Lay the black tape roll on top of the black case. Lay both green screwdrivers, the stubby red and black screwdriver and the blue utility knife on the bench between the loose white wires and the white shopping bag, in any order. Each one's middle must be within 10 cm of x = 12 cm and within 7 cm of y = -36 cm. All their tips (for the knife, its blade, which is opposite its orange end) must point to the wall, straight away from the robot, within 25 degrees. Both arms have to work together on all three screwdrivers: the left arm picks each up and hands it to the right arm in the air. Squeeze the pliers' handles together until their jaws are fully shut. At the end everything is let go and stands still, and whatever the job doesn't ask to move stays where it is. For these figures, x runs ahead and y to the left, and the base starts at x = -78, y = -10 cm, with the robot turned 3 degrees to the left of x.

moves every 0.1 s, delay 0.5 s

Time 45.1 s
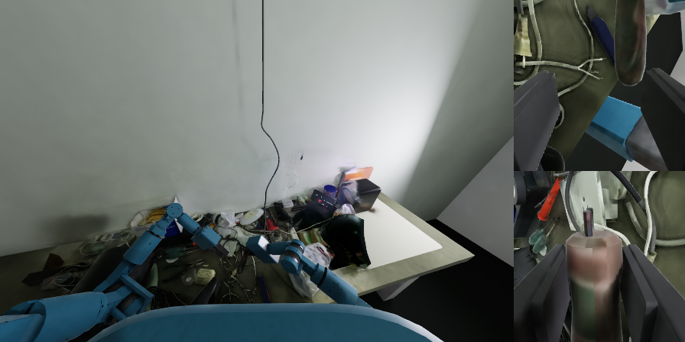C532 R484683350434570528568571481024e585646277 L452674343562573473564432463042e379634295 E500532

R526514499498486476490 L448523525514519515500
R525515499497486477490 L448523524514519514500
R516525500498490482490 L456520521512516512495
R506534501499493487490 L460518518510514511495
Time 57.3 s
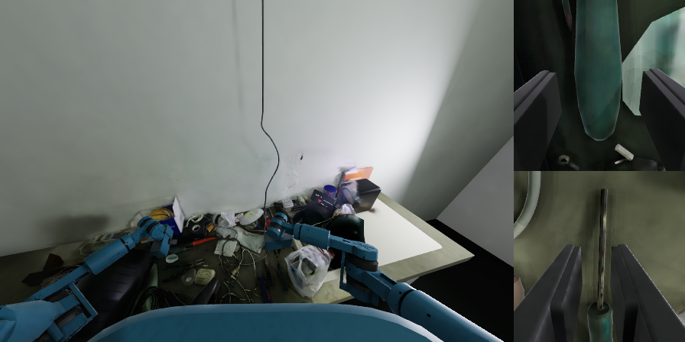C532 R522701361498600505599501512015e581617310 L368708369496599516517516403040e349626285 E500532

L500499500500500500473
L500500500500500500474
L500500500500500500474
L500499500500500500474
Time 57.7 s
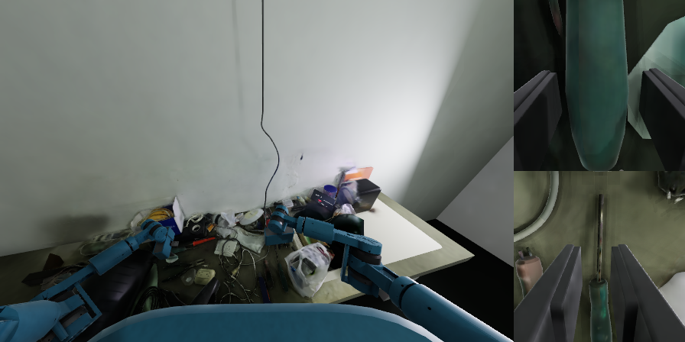C532 R522693361498600505599501513015e584614313 L368713370496599516517516403027e351627285 E500532

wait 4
L501486498
L501472495
L507468493499498498490
L514468491498496497490
L529469487495493495490
L540472483492491493490
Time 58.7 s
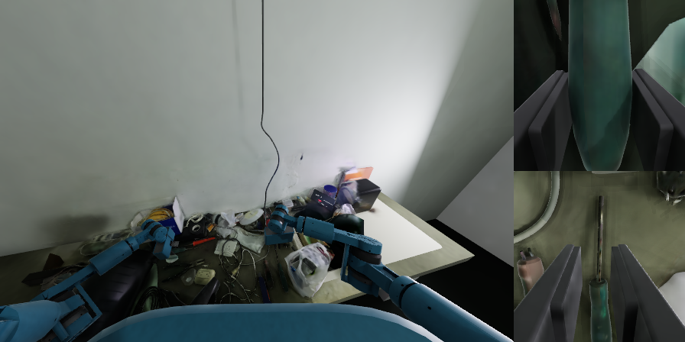C532 R522693361498600505599501512015e584614313 L369711369496599515516516403027e350627285 E500532

L547472483491489492490
L550473480489488491490
R492495497501503505500e505508495 L553476479488487489490
R484490495501505511500e512514492 L555478478488485489490
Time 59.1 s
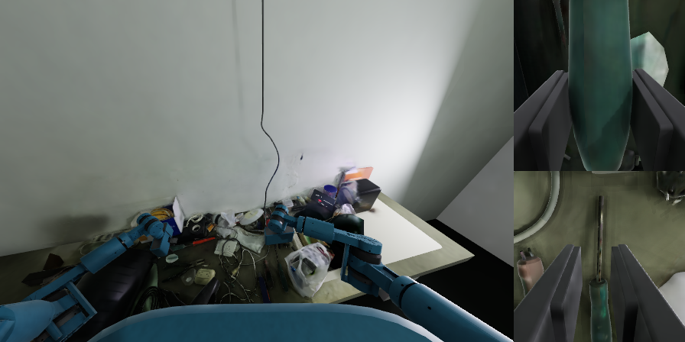C532 R522693361498600505599501513015e584614313 L375697364500599510524510404027e349625286 E500532

R477488491500507516511 L555484477487484488490
R474485490501508518511 L555488476486483487490
R471483488501509521513 L557489474485482486490
R468482487501510523509 L557490474485482486490
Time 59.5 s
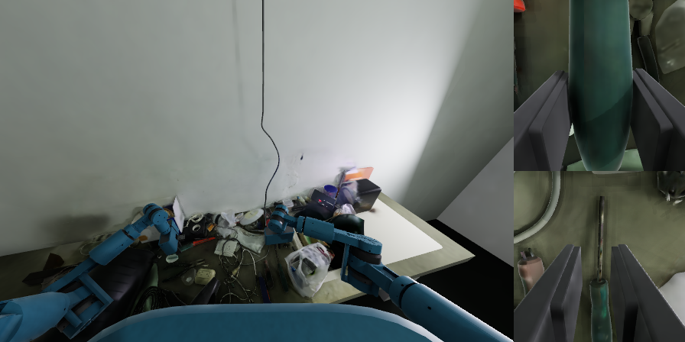C532 R521691362495600506599505510015e586616312 L396686355514599495542489410027e357627291 E500532

R467480486502510523512 L555491475485483487490
R467480486502510524509 L557491474484482486490
R469483486501510522511 L553491474485483487490
R470483487501510521508 L551492475486484488490
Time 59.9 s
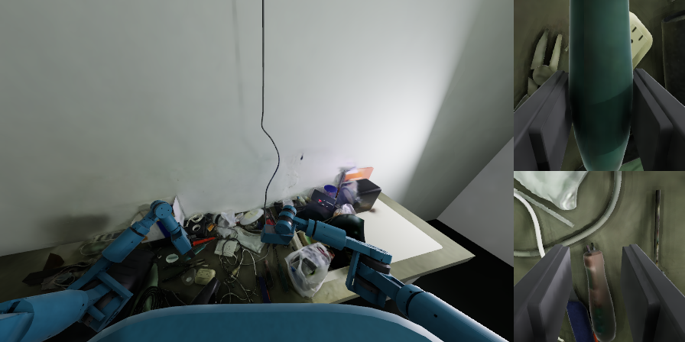C532 R509685358469594510595532499032e593624306 L420680345535592481560462429027e368633291 E500532

R474485488501508519509 L546495478490488491490e532521474
R477487489500507517506 L540499480493491493490e530517476
R482490492500505513506e491517471 L532500484495494495490
R486492493500504510500e491513475 L525501487496497497490
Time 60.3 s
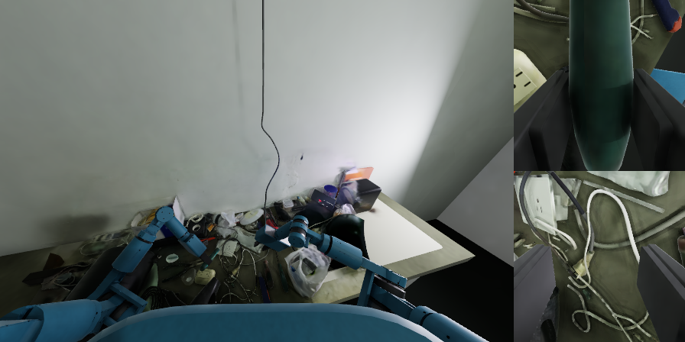C532 R495676353440578520577563486049e598635294 L444677333559577474565436459027e380642285 E500532

R492495496500502505500 L513500494
R499500498 L503500498
hold
hold
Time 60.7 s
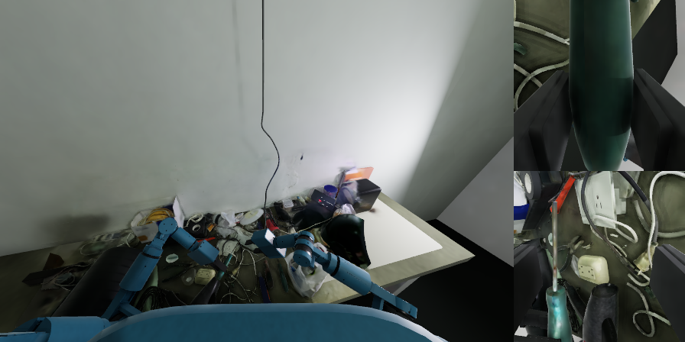C532 R485671349426560529557580479059e598644282 L461676325571566475562425477027e391649276 E500532

R488506505497502501471
R477513510494504502471
R477513508496502501477
R480512507498501501489
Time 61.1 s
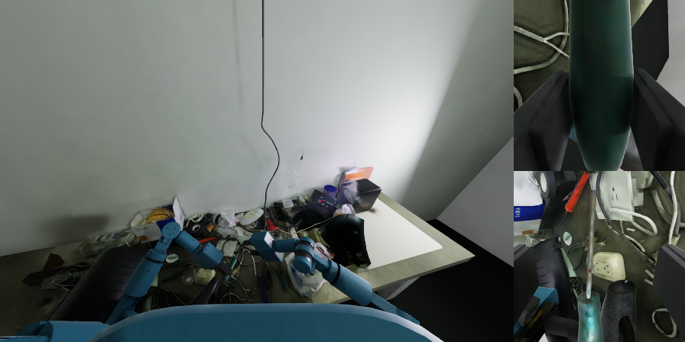C532 R483670348424557530553582478061e595646278 L465676323572565474562424479027e394650274 E500532

R484510506499501500495
R489507504e496494509
R494503502500500500473e501495508
R498500500500499500473
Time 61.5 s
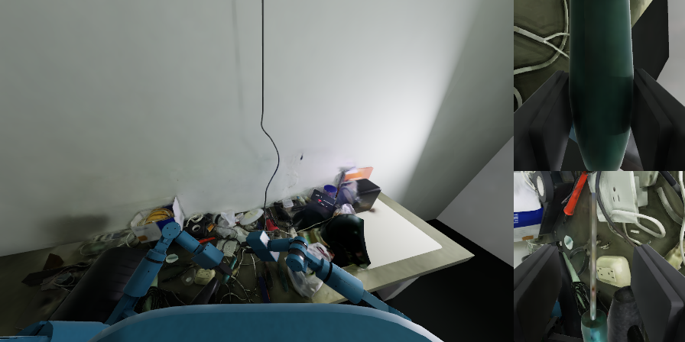C532 R477674351424557530550582472031e590645279 L465676323572565474562424479027e394650274 E500532

R500500500500500500486
hold
hold
hold
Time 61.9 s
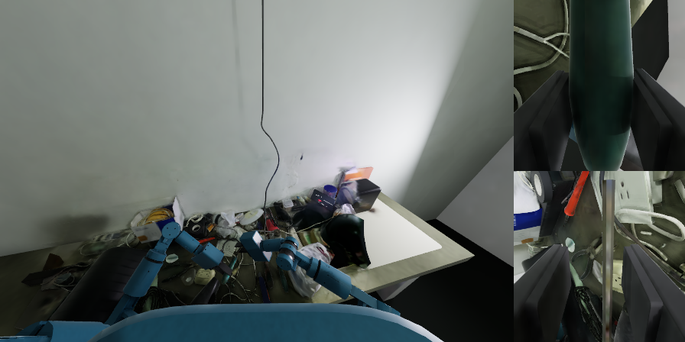C532 R470677352423557529550582471014e586644281 L465676323572565474562424479027e394650274 E500532

hold
hold
hold
hold
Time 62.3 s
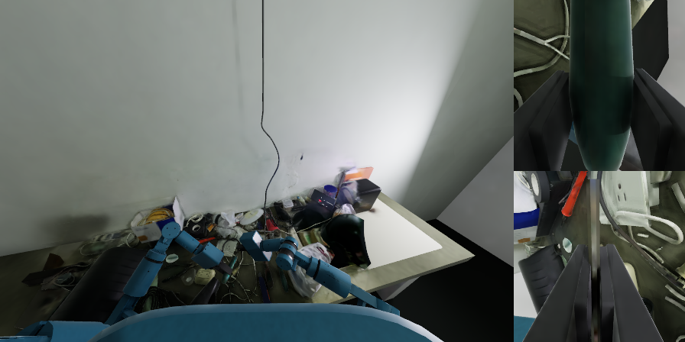C532 R471678353424558529551581472003e586643282 L465676324572565475562424479027e394650274 E500532

L500499500500500500514
L500499500500500500512
L500500500500500500508
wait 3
R507505498 L489490504
R514511496500499499497 L478481508
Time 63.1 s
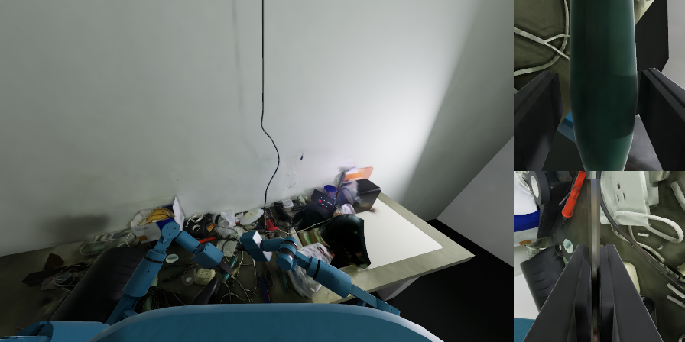C532 R471678353424558530550581470003e586643282 L465676324572565475562424480039e394650274 E500532

R521513497500496493497 L468487512504504504500
R526512500499494488497 L462496514507508507500
R531512504499491483497 L455510516511514510508
R535512507499489479497 L451521517514518514508
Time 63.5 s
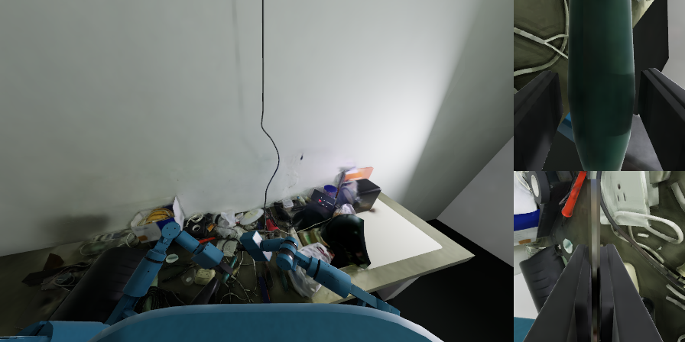C532 R472677353423557530550582471003e587643282 L463674324572565474561424480039e392649275 E500532

R538511508500488477497 L449525518515519516510
R540512507500488476497 L449525517515519515507
R540512507499488475497 L450524516514519514508
R540512507499488475497 L450524517514519515506
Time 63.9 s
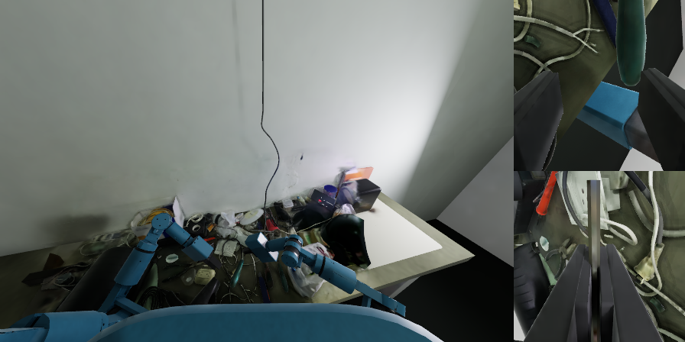C532 R483684351432570521565571475003e592640288 L447673329562573473564432463043e383644282 E500532

R537512507499488477497 L449523517514519515509
R536514507499488477497 L450523516514519515507
R522524505499491482497 L457521513512516513507
R509533502499493487497 L463518511510514511500
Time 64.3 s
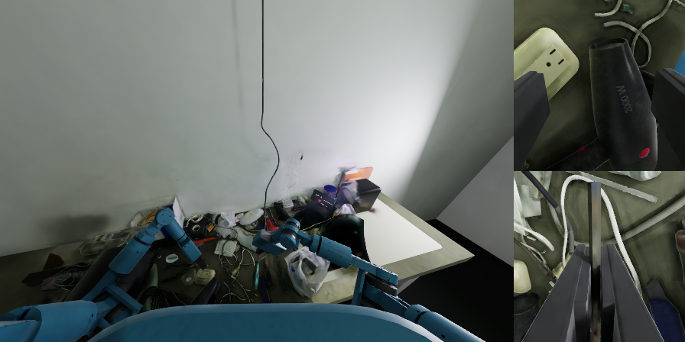C532 R501691354460591509590541489004e591629301 L425684337535591477560459431056e371638287 E500532

R504533500499496491497 L470514509508511509500
R498528499500497496497 L477511506506508507500
R501522499 L488506503503504503500
R500515498 L497501500
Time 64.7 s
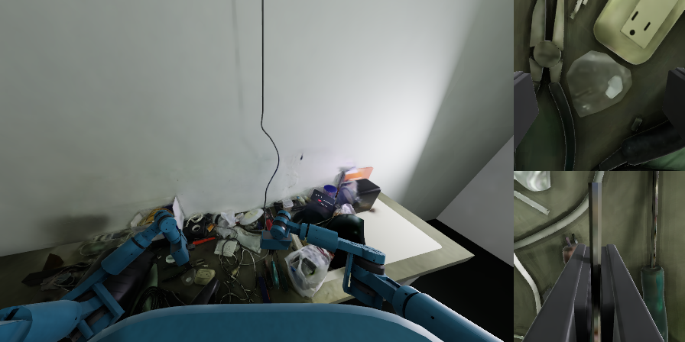C532 R515699357490599504599510505004e583620308 L405694344510599491544488411068e362634286 E500532

R500508499500500499514
R500502499500500499511
hold
hold
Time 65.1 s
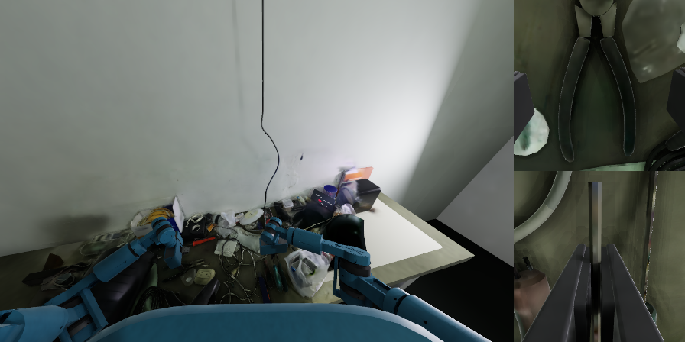C532 R516711357498600503600501510004e573619306 L395699348499600500533501406069e356633284 E500532

hold
hold
hold
hold
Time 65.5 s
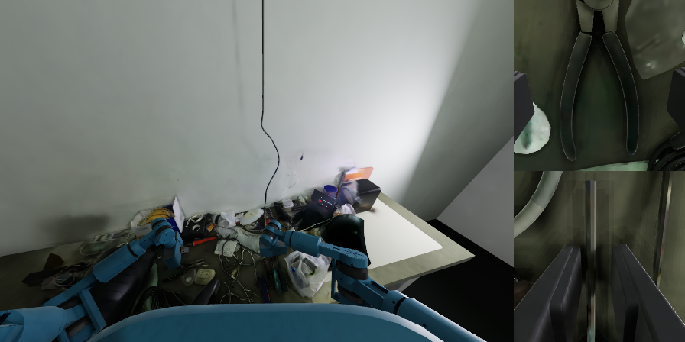C532 R516713356499600503600501510014e571620305 L395699348499600500533501406069e356633283 E500532

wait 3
R500488500 L499514500
R500477500 L498528500500501500500
R501466501 L498527499
R501456502 L499524499
R500462502 L500518499
R499472502 L500513499
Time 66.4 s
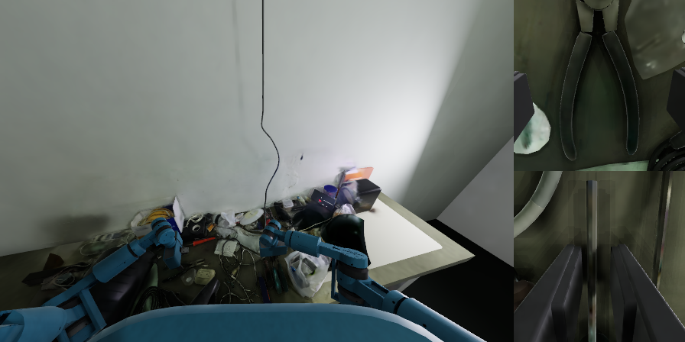C532 R516712355499600502599500510014e572619306 L394701348500600501533501406069e356633283 E500532

R500485501 L500507499499500500494
R500496501 L500501499499500500494
L500499501500500500489
L500500501500500500489
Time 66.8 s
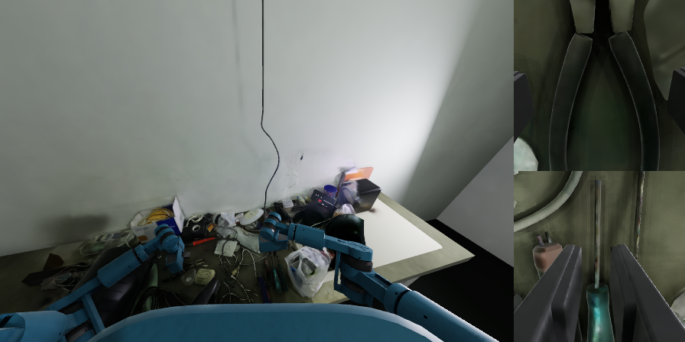C532 R516696356499600503599500510014e576616310 L394711348499600501532501405069e358635281 E500532

L500500500500500500489
L500499500500500500489
L500499500500500500489
L500500500500500500489
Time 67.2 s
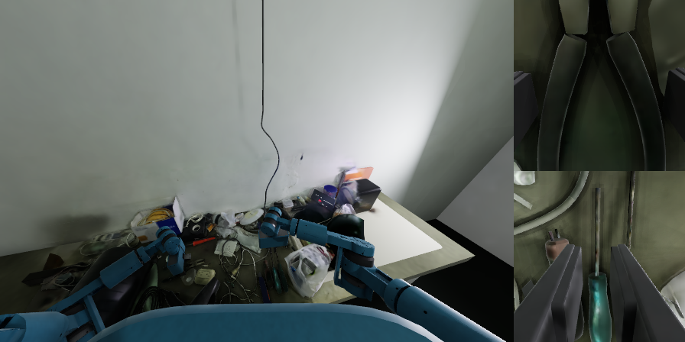C532 R516692356499600503599501510014e577615311 L394713348499600500532500405060e358636281 E500532

L500500500500500500489
L500499500500500501489
L500500500500500500494
L501500500500500500494
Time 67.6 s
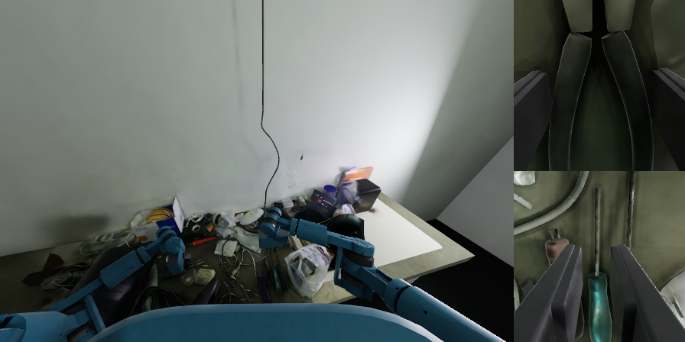C532 R516692356499600503599501510014e577615311 L394714348499600500532500405045e358636281 E500532

L500499500500500501494
L500499500500500500504
hold
hold
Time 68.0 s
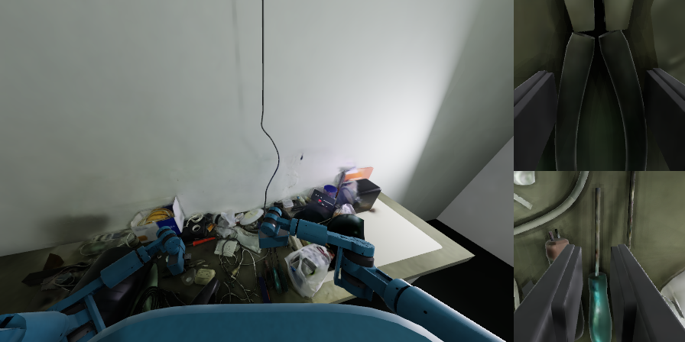C532 R516692356499600503599501510014e577615311 L394714348499600500532500405043e359636281 E500532

L500500500500500500514
L500500500500500500514
L500499500500500500507
hold
hold
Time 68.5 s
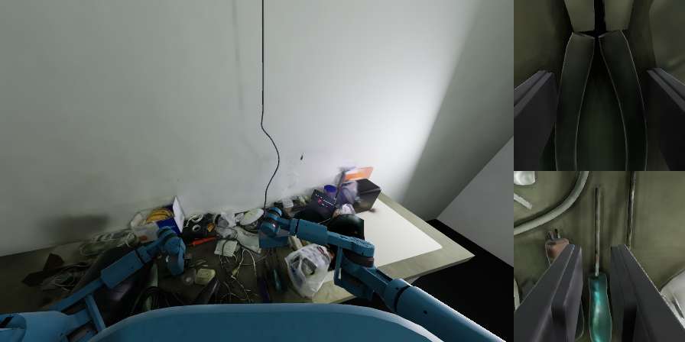C532 R516692356499600503599501510014e577615311 L394714348499600500532500405043e359636281 E500532

hold
L500487500
L500475500
R500487500500500500519 L500466501501500500508
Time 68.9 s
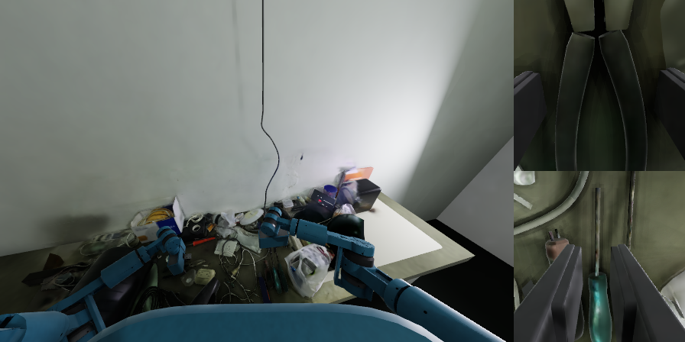C532 R516692356499600503599501510014e577615311 L394714348499600500532500405056e358636281 E500532

R500475500500500500519 L500458501501500500508
R500470501500500501532 L500458502500500500508
R500467501500500501524 L500458502500500500505
R500473502500500500527 L500465502501500500505
R499478501500500500515 L500471502
